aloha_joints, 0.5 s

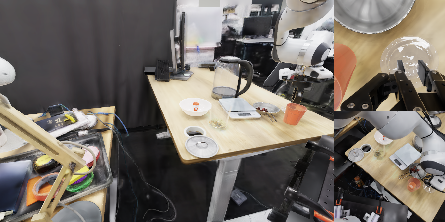R joints 9 55 -57 -123 70 133 69, 330 -417 31, 0 1 -100, 27 -96 -1, 27. Camera 216 540 411, 65 -59 -48, -67 -74 -1
[0.151, 0.964, -0.995, -2.142, 1.217, 2.316, 1.212, 0.30]

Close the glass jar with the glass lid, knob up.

[0.193, 0.926, -1.060, -2.173, 1.177, 2.290, 1.210, 0.00]
